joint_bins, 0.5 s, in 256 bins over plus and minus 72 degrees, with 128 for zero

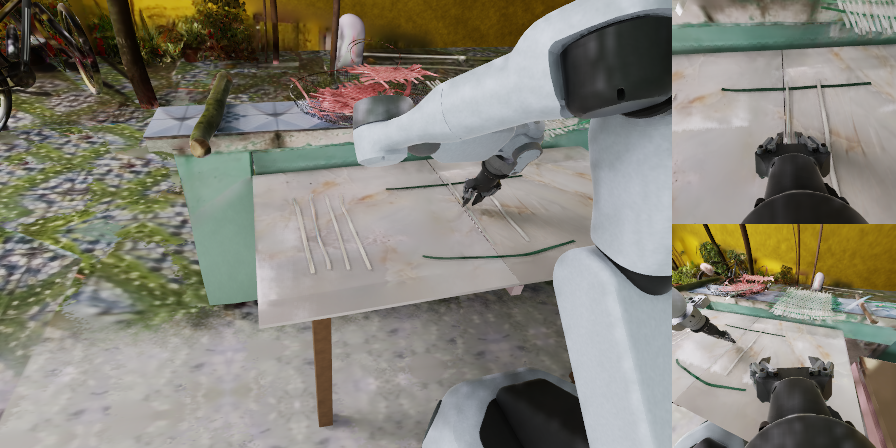R joints -117 73 70 136 23 -32 -37, 298 -322 187, 78 22 -58, 27 -96 -1, 90. L joints 8 -60 61 -103 -115 10 -74, 444 27 21, 43 -3 -90, -6 -100 1, 27. Camera -363 597 655, 77 -18 -61, -23 -97 0

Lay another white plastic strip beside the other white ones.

127 121 126 128 125 128 125 138 126 130 127 124 125 129 125 79
